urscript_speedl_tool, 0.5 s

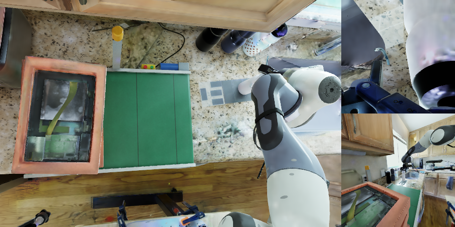R 591 754 267, 19 91 38, -89 0 45, 87. Camera 934, 24 96 13, 97 -24 0

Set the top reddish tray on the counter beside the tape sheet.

speedl(in_tool([0.001, 0.000, -0.020, 0.00, 0.00, 0.00]), a=5)
rq_move(0)
